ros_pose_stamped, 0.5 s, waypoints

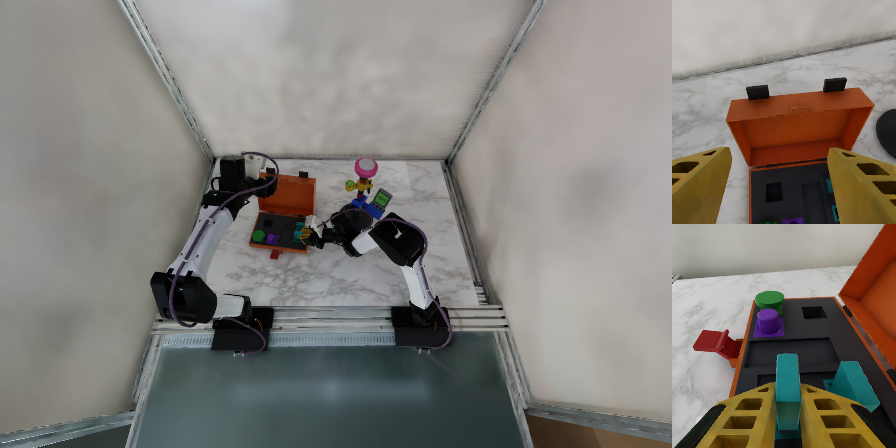R 300 121 63, 17 94 -28, 98 -18 -1, 14. L 403 236 274, 79 -21 -58, -26 -97 0, 64. Camera -172 13 969, 50 -2 -87, -1 -100 2
right_pose: {position: {x: 0.3000, y: 0.1208, z: 0.0626}, orientation: {x: -0.617, y: -0.511, z: -0.457, w: 0.387}}
right_gripper: {position: 0.0137}
left_pose: {position: {x: 0.4031, y: 0.2361, z: 0.2740}, orientation: {x: 0.880, y: -0.115, z: 0.456, w: 0.059}}
left_gripper: {position: 0.0638}

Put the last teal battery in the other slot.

right_pose: {position: {x: 0.2974, y: 0.1230, z: 0.0674}, orientation: {x: -0.605, y: -0.516, z: -0.464, w: 0.391}}
right_gripper: {position: 0.0000}
left_pose: {position: {x: 0.4031, y: 0.2360, z: 0.2740}, orientation: {x: 0.880, y: -0.115, z: 0.456, w: 0.060}}
left_gripper: {position: 0.0637}
